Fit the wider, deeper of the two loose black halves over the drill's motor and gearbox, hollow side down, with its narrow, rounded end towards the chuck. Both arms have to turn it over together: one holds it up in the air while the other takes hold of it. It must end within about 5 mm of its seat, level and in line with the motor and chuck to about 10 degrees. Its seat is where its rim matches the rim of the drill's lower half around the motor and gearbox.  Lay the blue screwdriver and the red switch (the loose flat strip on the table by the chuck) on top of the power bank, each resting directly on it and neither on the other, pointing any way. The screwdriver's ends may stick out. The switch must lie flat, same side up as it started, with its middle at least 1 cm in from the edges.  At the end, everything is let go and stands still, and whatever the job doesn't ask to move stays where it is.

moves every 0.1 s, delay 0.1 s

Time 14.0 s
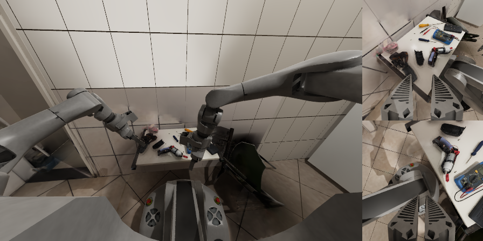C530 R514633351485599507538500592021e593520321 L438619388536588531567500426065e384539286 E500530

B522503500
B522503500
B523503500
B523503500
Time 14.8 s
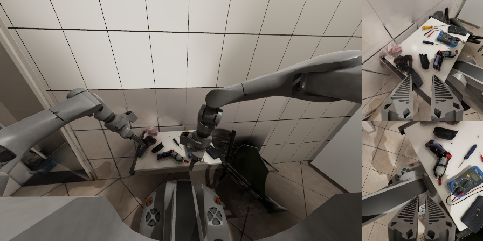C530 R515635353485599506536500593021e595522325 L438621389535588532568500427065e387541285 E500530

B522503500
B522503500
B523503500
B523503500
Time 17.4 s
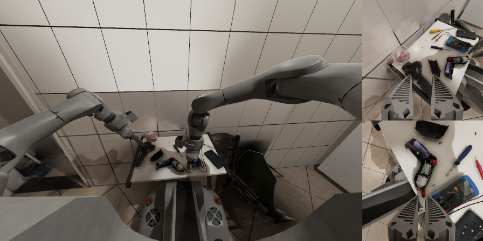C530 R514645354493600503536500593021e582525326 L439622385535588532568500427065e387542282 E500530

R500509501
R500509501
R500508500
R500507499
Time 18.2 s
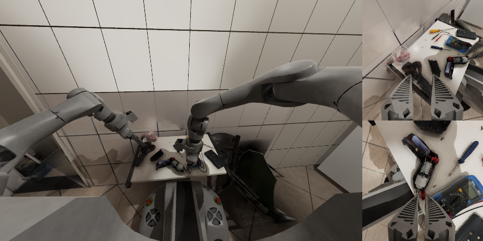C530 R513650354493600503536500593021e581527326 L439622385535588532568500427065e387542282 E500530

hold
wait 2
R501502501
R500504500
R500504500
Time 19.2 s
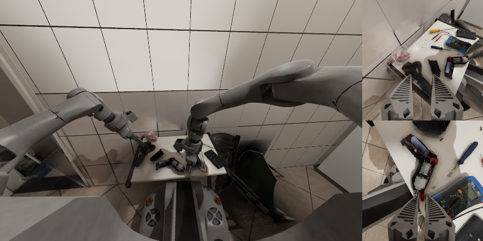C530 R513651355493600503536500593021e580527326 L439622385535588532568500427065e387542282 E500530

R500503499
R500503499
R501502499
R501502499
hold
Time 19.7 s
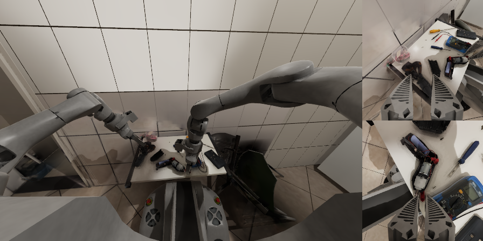C530 R513651355493600503536500593021e580527326 L439622385535588532568500427065e387542282 E500530

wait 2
R500499500
R500498500
R500499500500500500495
R500499500500500500495
R500499499500500500492
R500499499500500500494
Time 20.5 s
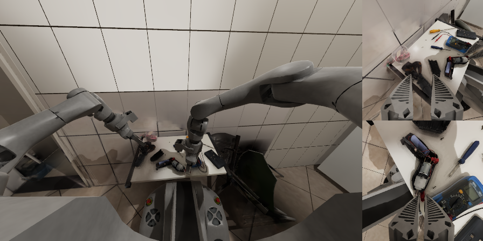C530 R513651355493600503536500593014e580527326 L439622385535588532568500427065e387542282 E500530

R500499500500500500495
hold
hold
hold
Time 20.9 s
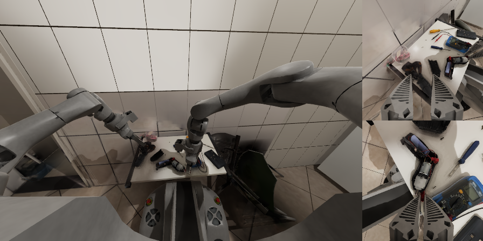C530 R513651355493600503536500593011e581527326 L439622385535588532568500427065e387542282 E500530

R504499498500500500506
R508498496
R511498496
R512499497
R508485499502506502500
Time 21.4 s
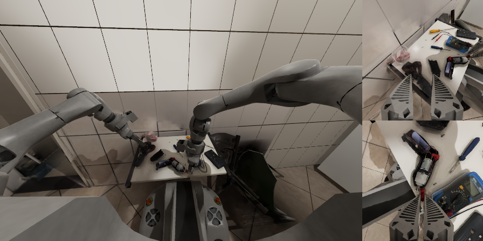C530 R516651353493600502536500593011e584526325 L439622385535588532568500427065e387542282 E500530

R504471501504510505500
R500461503504513507500
R500458504504514507500
R500474506503508504500
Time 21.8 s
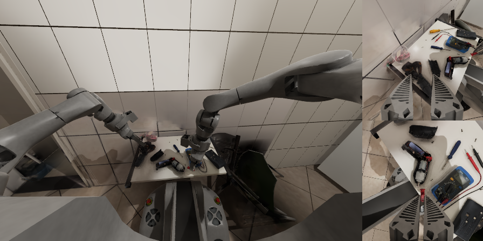C530 R518640352487599507549500587011e593522322 L439622385535588532568500427065e387542282 E500530

R500490505502502502500e508500496
R499498502e503504498
R501502499
hold
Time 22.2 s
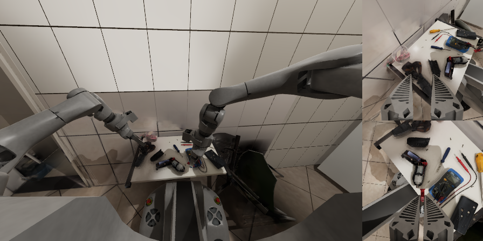C530 R517635353484598510553500585011e598520320 L439622385535588532568500427065e387542282 E500530

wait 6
R512499510500504500500
R523499519499507499500
R530499525499509499500
R519499517500506499500
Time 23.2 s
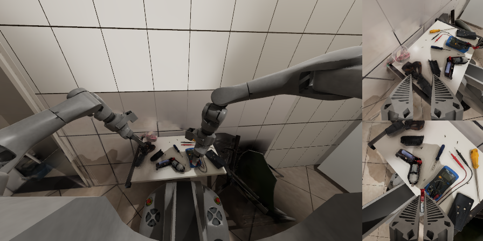C530 R523635357486598510558500582011e599520320 L439622385535588532568500427065e387542282 E500530

R519499516500506499500
R525499520499507499500
R530498525499509499500
R520498517500506500500
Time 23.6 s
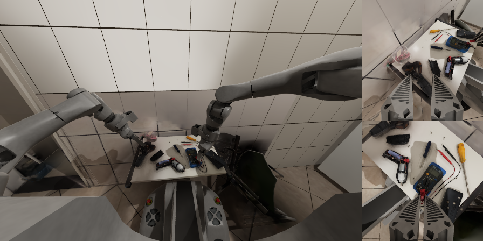C530 R531635365488599510565500576011e601521319 L439622385535588532568500427065e387542282 E500530

R520498516500506500500
R526499520499507499500
R531499525499509499500
R519499515500506500500
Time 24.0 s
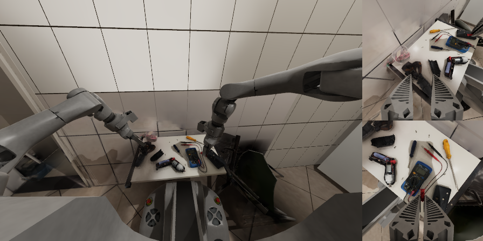C530 R540635373490599511571500570011e602521318 L439622385535588532568500427065e387542282 E500530

R518502514499505499500
R524505519499507499500
R528506522499508499500
R518505512499506500500
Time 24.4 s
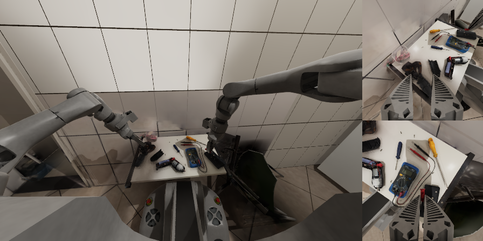C530 R549635381492599511577500564011e601522318 L439622385535588532568500427065e387542282 E500530

R512510507
R510515506
R509516507
R506513505
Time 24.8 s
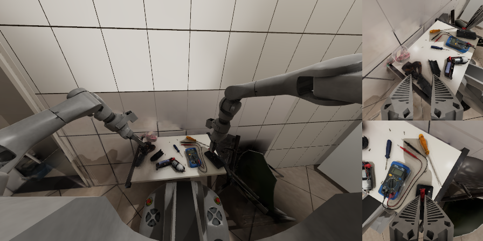C530 R554639385492599511579500561011e601524319 L439622385535588532568500427065e387542282 E500530

R505510504e497500502
R504508504e497499502
R501503507
R502503507
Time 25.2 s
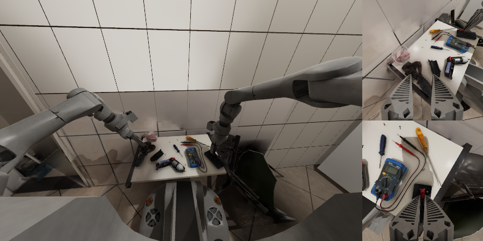C530 R556643385492599510579500561011e600525319 L439622385535588532568500427065e387542282 E500530

R503505504
R502506502
R501506501
R500504501
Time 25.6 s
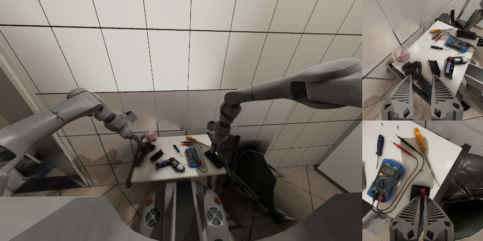C530 R557645387492599510579500561011e599526319 L439622385535588532568500427065e387542282 E500530

R500502501
hold
hold
R501501501500500500514
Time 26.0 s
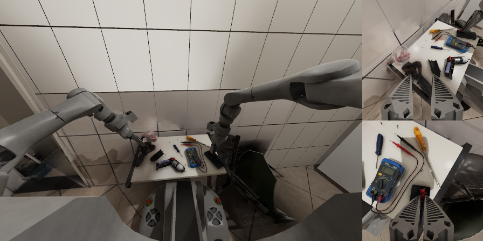C530 R556646387492599510580500561011e599527319 L439622385535588532568500427065e387542282 E500530

R501500500500500500514
R500500500500500500509
hold
hold
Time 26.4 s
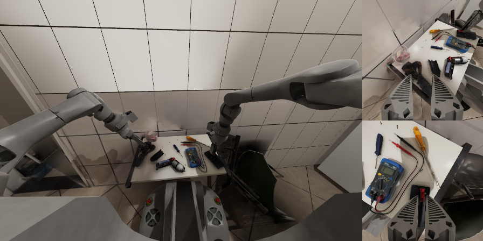C530 R557646387492599510580500561022e599526320 L439622385535588532568500427065e387542282 E500530

hold
R491479501
R482458503
R472462507502500501500
R467478508504501501500
R465488505503501501500
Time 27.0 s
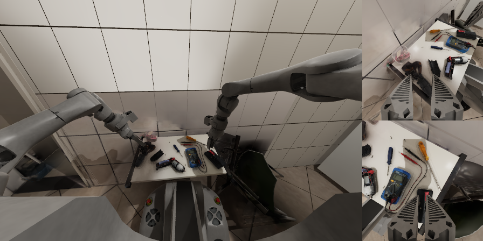C530 R549635388491599512580500559022e596522321 L439622385535588532568500427065e387542282 E500530

R463492506504501502505
R463496507504502503505
R462500505503502503500
R475500503
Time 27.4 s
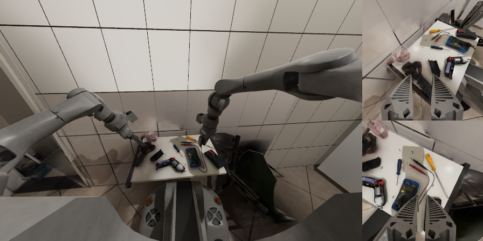C530 R535632391489598517582499557025e592521323 L439622385535588532568500427065e387542282 E500530

R476499504502501501500
R468499506504502502500
R461500506504502503500
R475500501
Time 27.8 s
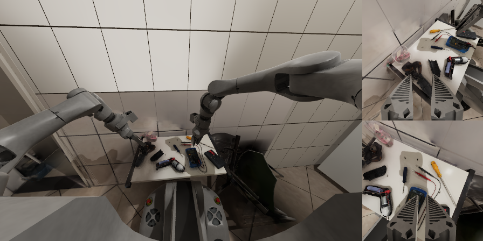C530 R521632393487597522584499555025e587523325 L439622385535588532568500427065e387542282 E500530

R475500502502501501506e489510503
R468499506503502502506e486513503
R465502503502502503500
R477501502
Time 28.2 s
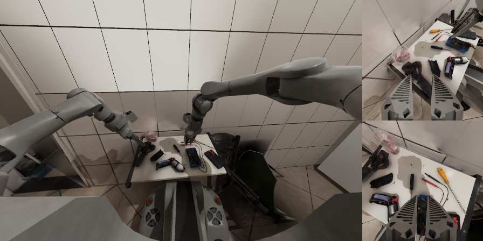C530 R512632394485596525585499553030e583526326 L439622385535588532568500427065e387542282 E500530

R480500502502501501500
R480499503502501501500
R480499501502501501500
R484499502
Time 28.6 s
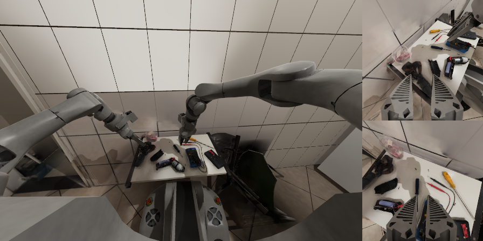C530 R504632395484595528586499552030e578528327 L439622385535588532568500427065e387542282 E500530

R486499501501501501500
R489499501
R491500500
R491499500501500501500
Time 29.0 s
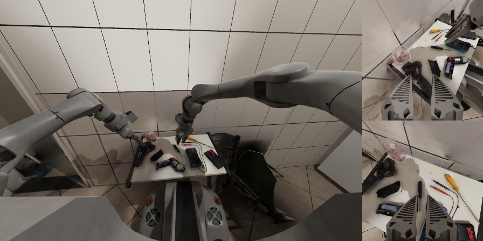C530 R500633396484594529586499551030e575529327 L439622385535588532568500427065e387542282 E500530

R491499501e499506499
R491499500
R497501499500501500500
hold
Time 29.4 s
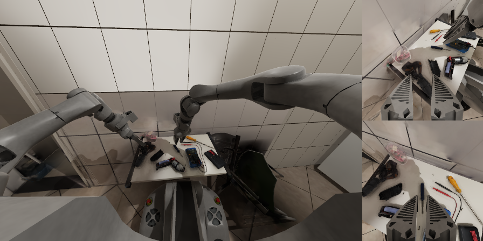C530 R497632396483594530587499550030e574530327 L439622385535588532568500427065e387542282 E500530

R497499499
R498499499
R498499499
hold
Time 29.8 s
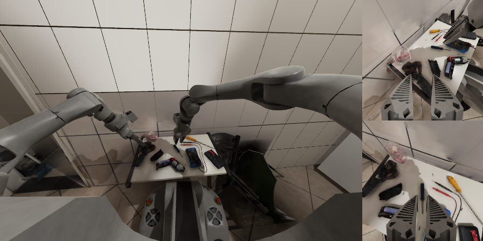C530 R496632396483594530587499550030e574531327 L439622385535588532568500427065e387542282 E500530

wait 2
R498514504
R496526507
R496528507
R497520504
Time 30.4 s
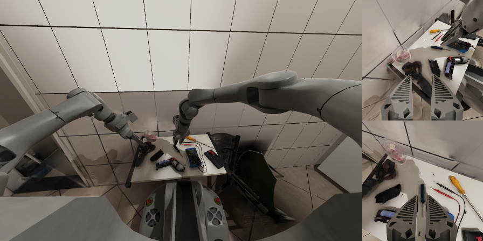C530 R495638398483594530587500550030e571534327 L439622385535588532568500427065e387542282 E500530

R498516504
R499515505
R499514504
R499511503
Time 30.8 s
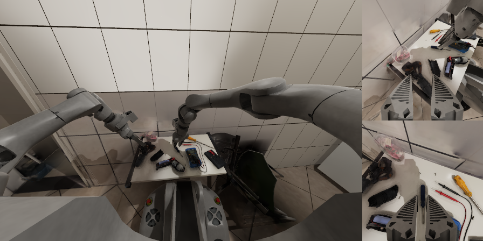C530 R494644400483594530587500550030e567538326 L439622385535588532568500427065e387542282 E500530

R499509503
R500508503
R500508502
R501506502
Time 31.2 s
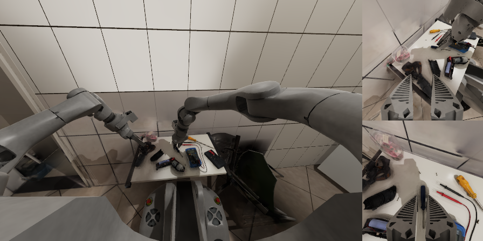C530 R493647401483594530587500549030e564540326 L439622385535588532568500427065e387542282 E500530

R501506502
R501506503
R501504502
R501502501
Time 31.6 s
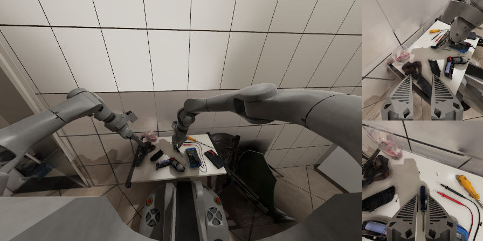C530 R493649401483594530587500549030e563542326 L439622385535588532568500427065e387542282 E500530

R502501501
R502501501
R502501501
R502501501
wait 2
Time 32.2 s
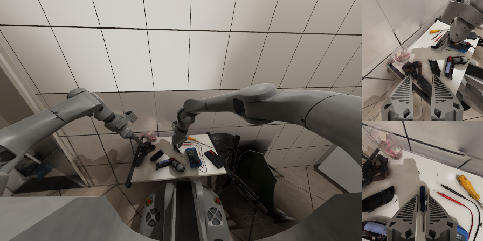C530 R493650402483594530587500550030e563542326 L439622385535588532568500427065e387542282 E500530

R501500500500499500495
R500500500500499500495
R501500500500500500492
R501499500500500500492
R501499499500500500492
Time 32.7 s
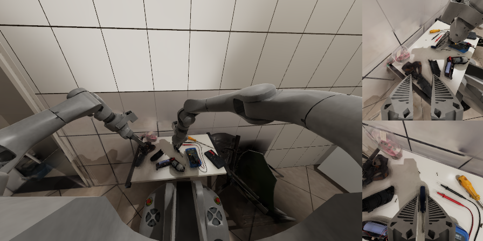C530 R493650402483594530587500550020e563542326 L439622385535588532568500427065e387542282 E500530

R500500499500500500492
R499499500500500500493
R499499500500500500494
R499499500500500500495
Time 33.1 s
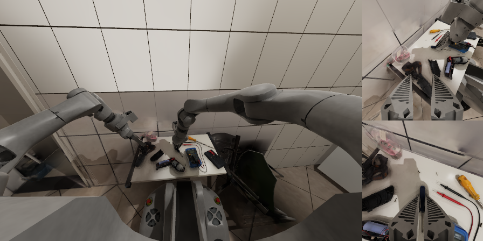C530 R493650401483594530587499550016e563542326 L439622385535588532568500427065e387542282 E500530

R500499500500500500495
R500482500500500500506
R500464500
R500453502
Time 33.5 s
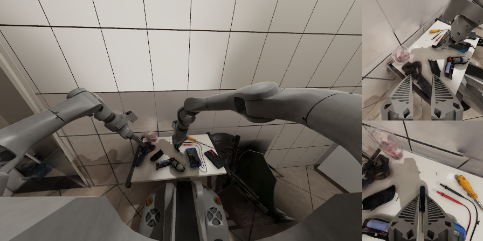C530 R493646401483594530587500550016e564540326 L439622385535588532568500427065e387542282 E500530

R501453503
R500471503
R500489502e503500500
Re502505499
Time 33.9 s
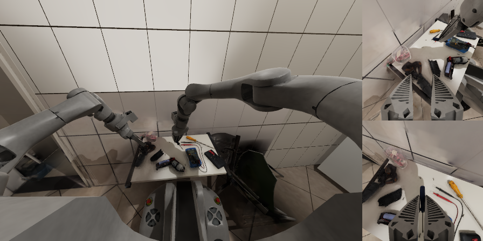C530 R493632402483594531587500550016e566532327 L439622385535588532568500427065e387542282 E500530

R502504498
R501502499
hold
hold
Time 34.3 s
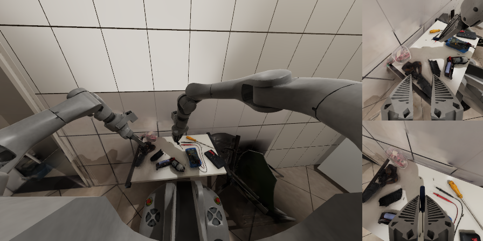C530 R493632402483594530587500550016e568533327 L439622385535588532568500427065e387542282 E500530

R514501493 L504502500499499501500
R527500487 L509504500498498503500
R534498488 L511502502497497503500
R521497494 L508499503
R522497494 L507498504499498502500
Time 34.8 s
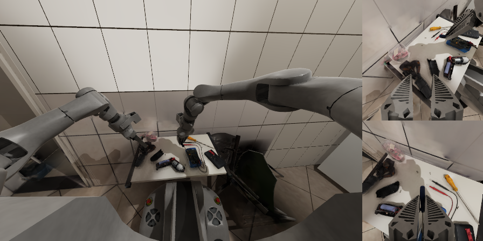C530 R502632396483594530586499551016e579532326 L442623385532590529570499429065e389542286 E500530

R528497489 L508503502498498503500
R536497488e539502487 L511501503498498503500
R523497495e524504491 L506499503
R523501491 L498492508500497503500
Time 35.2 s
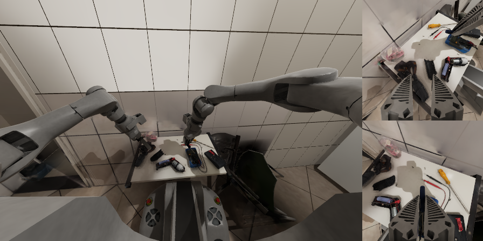C530 R512631393483594530586499550016e590531323 L446626384529592526571498430065e392540291 E500530

R528500487 L504499504498497503500
R535499487 L504494510499496503500
R523498494 L502492509501497502500
R522498493 L504493508500498502500
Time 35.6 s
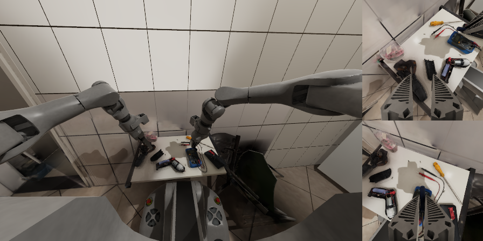C530 R523632387483594530586500551016e601532318 L448627384524594524574498433065e394531297 E500530

R528498489 L508501502497498503500e511482515
R535498486 L510497506498497503500
R522498492 L507492509
R522498492e517504484 L506496506500499502500
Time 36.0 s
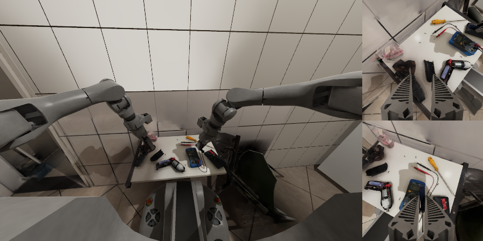C530 R533632383483594530586499550016e610531312 L451628385520596522576498435065e397525302 E500530

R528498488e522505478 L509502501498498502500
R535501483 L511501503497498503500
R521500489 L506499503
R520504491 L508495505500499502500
